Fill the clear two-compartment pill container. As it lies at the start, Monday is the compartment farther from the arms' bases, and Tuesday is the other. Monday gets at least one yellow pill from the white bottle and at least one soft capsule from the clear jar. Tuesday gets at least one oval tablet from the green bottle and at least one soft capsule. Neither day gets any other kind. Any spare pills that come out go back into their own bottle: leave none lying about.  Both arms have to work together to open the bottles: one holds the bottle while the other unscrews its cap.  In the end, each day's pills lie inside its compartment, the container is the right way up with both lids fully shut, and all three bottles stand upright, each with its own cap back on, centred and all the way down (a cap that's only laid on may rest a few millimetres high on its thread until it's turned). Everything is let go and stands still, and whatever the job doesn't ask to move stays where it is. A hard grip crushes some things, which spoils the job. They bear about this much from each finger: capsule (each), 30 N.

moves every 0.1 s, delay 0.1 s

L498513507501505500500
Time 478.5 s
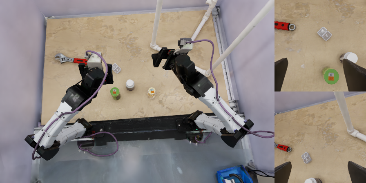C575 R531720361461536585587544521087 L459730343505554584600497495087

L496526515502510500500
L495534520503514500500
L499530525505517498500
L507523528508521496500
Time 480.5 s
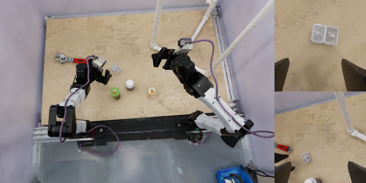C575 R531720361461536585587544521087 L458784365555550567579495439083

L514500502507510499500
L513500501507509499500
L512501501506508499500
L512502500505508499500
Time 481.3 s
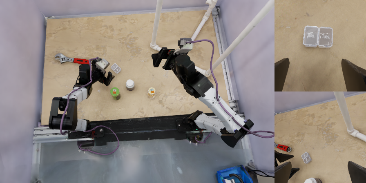C575 R531720361461536585587544521087 L461788365561547564574497433083

L506495500504504499500
L506495500504504499500
L505496500503504499500
L504497500502503499500
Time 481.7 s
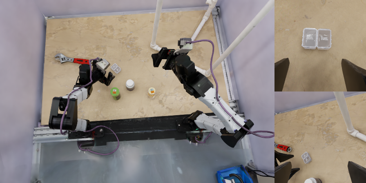C575 R531720361461536585587544521087 L463787365562545563572498431083

L502499500
hold
hold
hold
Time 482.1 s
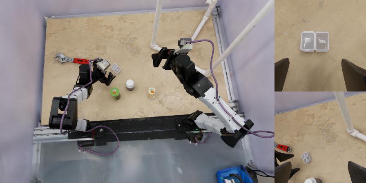C575 R531720361461536585587544521087 L463786366564544563571498429083

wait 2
L504509506
L509517512
L514522517
L515517523501499500500
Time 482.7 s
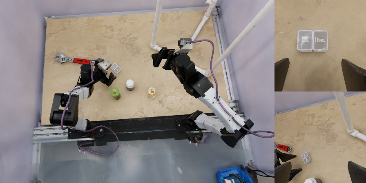C575 R531720361461536585587544521087 L465792365565546560569496428083

L514504529504497500500
L513495534506496499500
L510494529505496499500
L507495524504495499500
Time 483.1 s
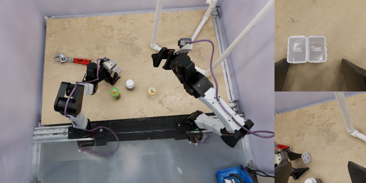C575 R531720361461536585587544521087 L470797370566547558567497426083

R490510503502492499500 L503495518503495499500
R479521506504484497500 L501494514502495499500
R469529508506477496500 L499494511501496500494
R463526510509472497500 L499494511500496500494
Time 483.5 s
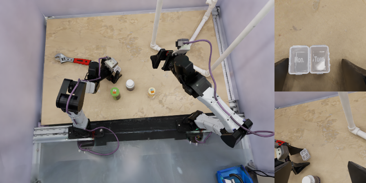C575 R529726361457538582587542526087 L472798372566545560568498426082

R459520511512470498500 L499494510500496500488
R457515511514468499500 L499495510500496500488
R456513511515468500500 L499496507500496500488
R457513510515467500500 L499499504499497500488
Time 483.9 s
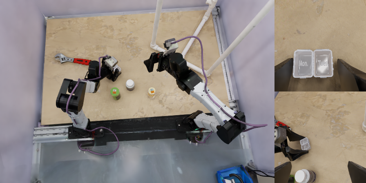C575 R520739364440540570580537547087 L472796374565545561569499428068

R458514509515467500500 L496491500499502500488
R458514508515467500500 L495481498500506500488
R459515508515467501500 L490481495500514499488
R460515507515467501500 L486482491502521499488
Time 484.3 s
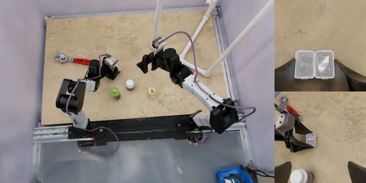C575 R509750367424539552564532570087 L471796375565547560569497428055

R461513508515467501495 L484489488503527499494
R460509508516467502495 L487496481502531499494
R459503511517467503495 L491498477501534499494
R459504511518467503500 L491502475501535498504
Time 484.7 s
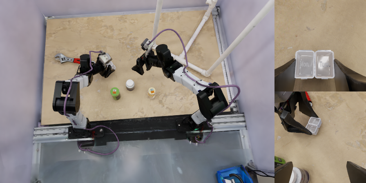C575 R499763368414541531543527586083 L464792376574546549556499417054

R461507510517467503500 L494510474499530497500
R462512508515467502500 L497517472498525496500
R465516504514467501500 L503518473497518495500
R468521501512466500500 L505513478499512495500
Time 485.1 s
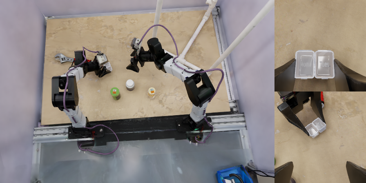C575 R487771374409540508515515598082 L461796373583548529534498406054

R473527498510466499500 L505504485500508494500
R475531494509466498500 L503500489501505495500
R478536490507466497500 L503500489499504495516
R481536486506467497500 L503500489499504495516
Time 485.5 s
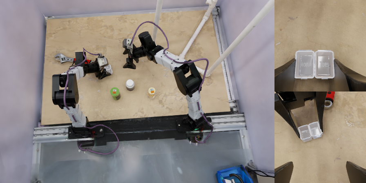C575 R479781378411544488489505599082 L462796372584548526530500405056

R487525484504473499500 L503500490498503495513
R495513481501481500500 L503500490499503495500
R499500481498488502500 L502500491499503495500
R497491485498492504500 L493498489499502496500
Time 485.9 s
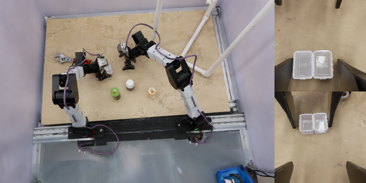C575 R477790376417549474472503596082 L462796371585546525528499404069

R495489489498493505500 L486496488498501497500
R494489491498494505500 L481495488
R494489491498495504500 L487495491499500499500
R494491493498496504500 L491495494501500498500
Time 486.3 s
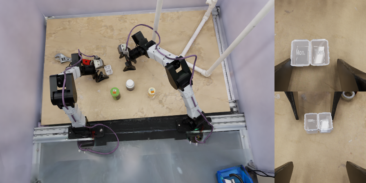C575 R477789375417548472469502595082 L457797368586544524529496404069

R496496493498497502500 L493495497503499498500
R498499495 L492496498503499498500
L491498496502498498500
L493497497503499498500
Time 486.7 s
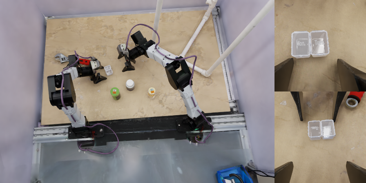C575 R476787373416545468466503594082 L454796367587542526530496405069

R501502501 L493499496502499498500
R501502502 L493499496502499498500
R501501502 L495499497
L498500496
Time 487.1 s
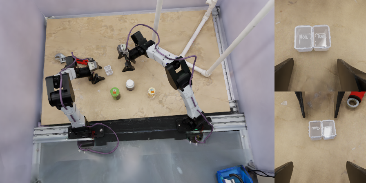C575 R476787373416545468466503594082 L451796367587540528532498405069

L501500497
L502500496
L502500497
L502500497
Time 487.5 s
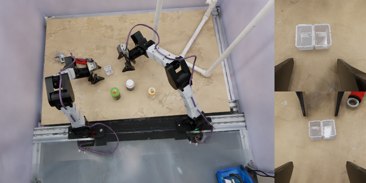C575 R476787373417545468466503594082 L451796367587539529532499405069

L501500498
L501499499
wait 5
R489507499501498500500 L501499501500498500494
R479514497501496500500 L501498502500497500494
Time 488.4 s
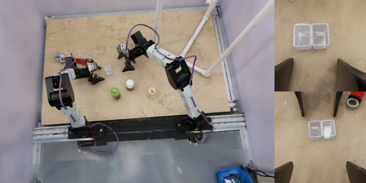C575 R476787373416545468466503594082 L451797366588539528532497405068

R471520495500495500500 L501498503500496500488
R469523488499494499500 L500495508502496501488
R477518487499495498500 L499496508502496501488
R482511489 L499496509503496502488
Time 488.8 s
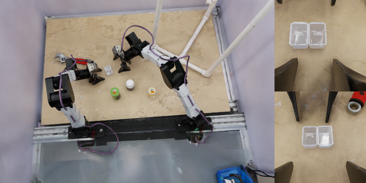C575 R467794372418544463460503592082 L452797365587538530535494406052

R485507493 L499496509503497502488
R486506495 L499496510503497502488
R487507495 L499496510503497503488
R488507495 L501497510503498503488
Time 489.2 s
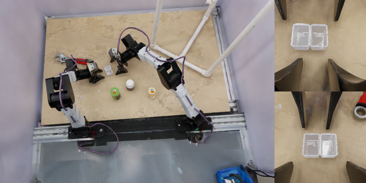C575 R464795370419545462458503591082 L452797366587538532537494407036

R488505497 L504497509503498503488
R489504499 L504498510503498504492
R491503500 L504498510503498504500
R493502501 L504498512503498504500
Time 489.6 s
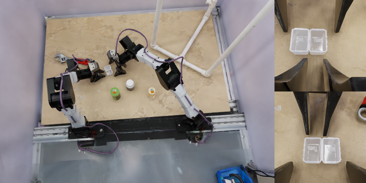C575 R462796369420545462458503591082 L454797366587537532536494407024

R494501501 L502499513503498504500
R494500501 L500500512503497505500
R495501500 L497500510503497505500
R497501500 L496501509503497505500
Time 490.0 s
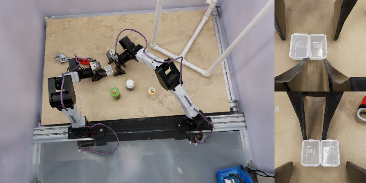C575 R461797369419545462459503591082 L456796367588536531536494407024

L496501508502497505500
L496501508502497505500
L496500507502498504500
L497499506502499503500
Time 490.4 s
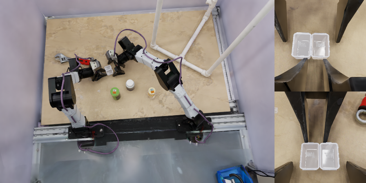C575 R460797369419545463460502591082 L456796368586538533537495407024

L498499504
L499498503
L500498503
L500497503
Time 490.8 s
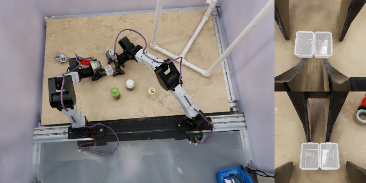C575 R460797369419545463460502591082 L455797368585540534539496408024

L500498502
L500498502
L500498502
hold
hold
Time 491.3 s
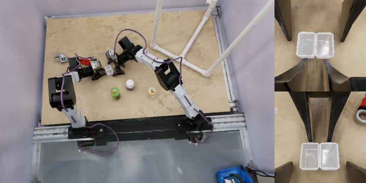C575 R460797369419545463460502591082 L455796369585540534539497408024

L501500498
L501501497
L501501498
L501501498
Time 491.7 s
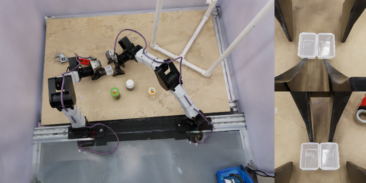C575 R460797369419545463460502591082 L455796369585540534538498408024

L501501498
L501501498
hold
R500500499499500500494
R500500499499500500494 L501501498
R500500499499500500489
R500500499500500500489
R500500499500500500489
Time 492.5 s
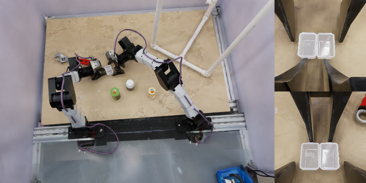C575 R460797369419545463460502591071 L455796369585540534538498408024

R500500499500500500489
R501500500500500500489
R500500500500500500489
R501501499500500500489
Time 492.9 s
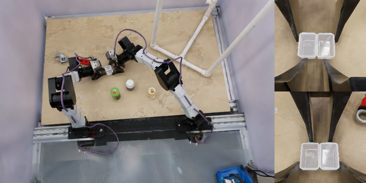C575 R460797369419545463460502591056 L455796369585540534538498408024

R500500499500500500489
R500500499500500500494
R500501500500500500494
R501500500500500500494
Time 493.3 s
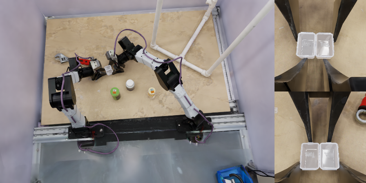C575 R460797369419545463460502591055 L455796369585540534538497408024

R501501500500500500504
hold
hold
L501500501
L502500501
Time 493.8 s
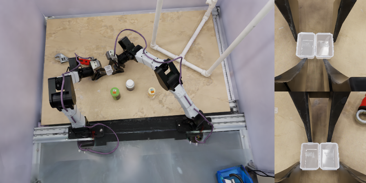C575 R460797369419545463459502591055 L455796369585540534538497408024

L503500501
L503500502
L503498502
L503496502
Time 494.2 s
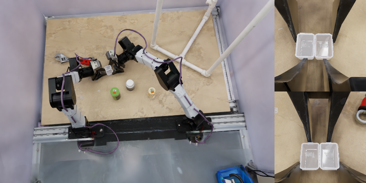C575 R460797369419545463459502591055 L455796369585539534538497407024

L503495502
L503493502
L503492502
L503490502
L503489502
L503488503
L503489503
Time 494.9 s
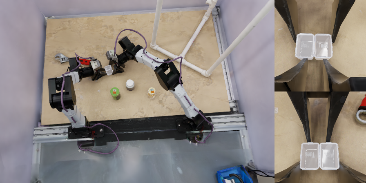C575 R460797369419545463459502591055 L456796368585540534538497407024

L503490504
L503491504
L503491504
L503492504
L503492504
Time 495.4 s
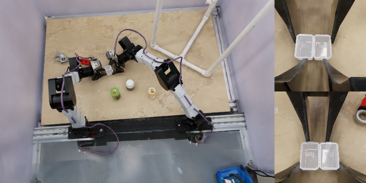C575 R460797369419545463459502591055 L456795368585540534538497408024

L502492504
L502493504
L502494504
L501495505
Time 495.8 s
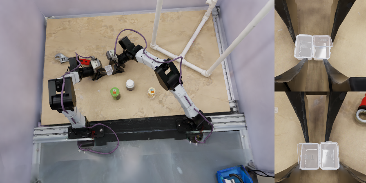C575 R461797369419545463459502591055 L456794368585541534539496408024

L501496504
L500498503
hold
hold
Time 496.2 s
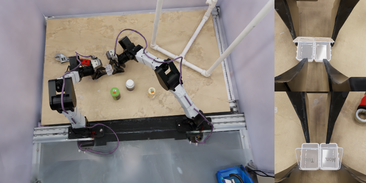C575 R461797369419545463460502591055 L456793369585540534539496408024

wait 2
L501492502503501496500
L502484504505501492500
L509482506506501488500
L514482507506501486500
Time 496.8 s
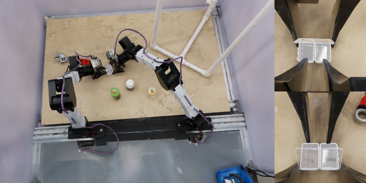C575 R461797369419545463460502592055 L458790371588534534537499407024

L515492505503499490500
L514502501499498493500
L511508500496497495500
L505513498494497497500
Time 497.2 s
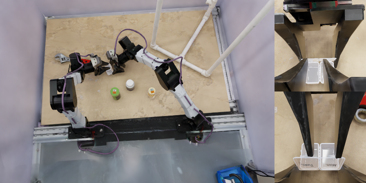C575 R461797369419545463460502592055 L463784374591524534534504406024

L502517497493496498500
L501519497492496499500
L502521497492495500500
L503522498492495500500
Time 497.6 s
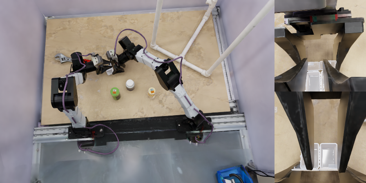C575 R461797369419545463460502592055 L466782375592520534533505406024

L502522498491495500500
L499523497491495501500
L497522496491494501500
L495522495491494502500
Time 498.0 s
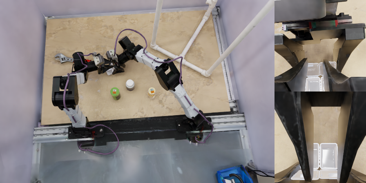C575 R461797369419545463460502592055 L468782376593518533533505406024

L495522495491494502500
L494523495490494502500
L494523495490494502500
L494523495490494502500
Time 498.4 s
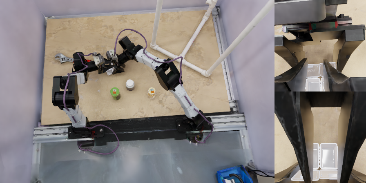C575 R461797369419545463460502592055 L468783376592518534533505406024

L495521495491495502500
L495520495491495502500
L496519495490496501500
L496518495490496501500
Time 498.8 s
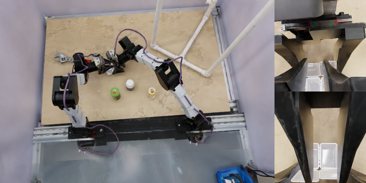C575 R461797369419545463460502592055 L468783376592518534534506406024

L496518495490496501500
L497518494490496501500
L497518494490497501500
L497518494490497501500
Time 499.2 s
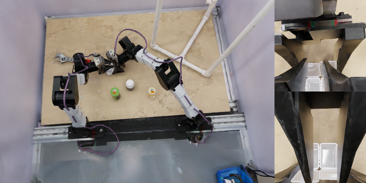C575 R461797369419545463460502592055 L468783376592518534534507406024

L497518494490497501500
L497518494490497501500
L497518494490497501500
L497518494490497501500
L497511494490497501500
L497504494490497501500
L495498493490497501500
L493491493490497501500
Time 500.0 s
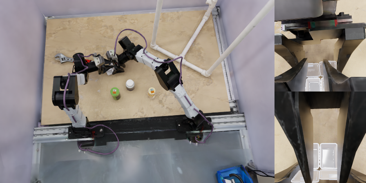C575 R461797369419545463460502592055 L468783375592518535534506406024

L491492492492498501500
R501500502 L489492493494499500500
R502500504 L489492494
R502500504 L489492494
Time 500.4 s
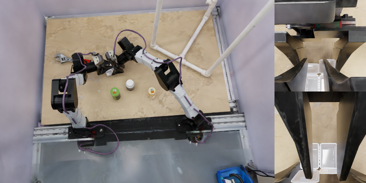C575 R460797368419546462459502591055 L466782374590522537538499407024

R502500504 L489492494
R502500504 L490492494
R502500504 L494492496
R502500504 L497492497502502500500
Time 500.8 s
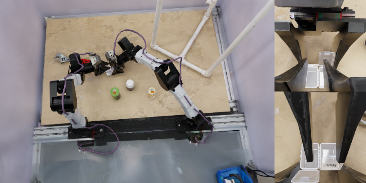C575 R460797368419546462459502591055 L462782373590523537539496408024

R502500503 L500491498503503500500
R501500502 L501490500503503500500
L502490500504503500500
L502489500504503500500
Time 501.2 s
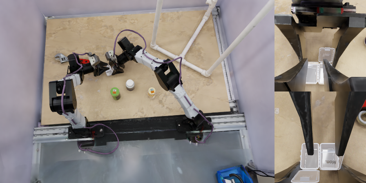C575 R460797368419546462459502591055 L461783372590524537539495408024

L502490500504503500500
L502490500504502499500
L502490501503502499500
L502490501503502499500
